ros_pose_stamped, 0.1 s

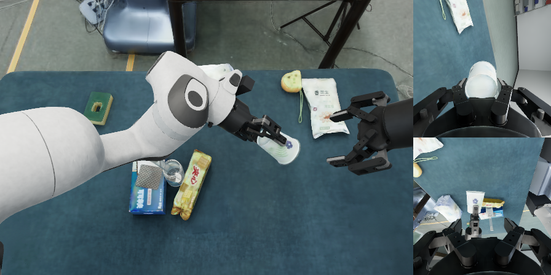R 444 -297 358, 15 56 -82, -97 25 0, 85. L 497 -209 226, -30 -77 -56, -29 -49 82, 59. Camera 239 -51 868, 39 0 -92, -3 -100 -1
right_pose: {position: {x: 0.4436, y: -0.2974, z: 0.3584}, orientation: {x: -0.584, y: 0.754, z: 0.183, w: 0.240}}
right_gripper: {position: 0.0850}
left_pose: {position: {x: 0.4968, y: -0.2093, z: 0.2259}, orientation: {x: 0.861, y: -0.201, z: -0.065, w: 0.463}}
left_gripper: {position: 0.0589}

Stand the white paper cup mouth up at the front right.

right_pose: {position: {x: 0.4436, y: -0.2974, z: 0.3584}, orientation: {x: -0.584, y: 0.754, z: 0.182, w: 0.240}}
left_pose: {position: {x: 0.4730, y: -0.2225, z: 0.2640}, orientation: {x: 0.773, y: -0.144, z: -0.079, w: 0.613}}
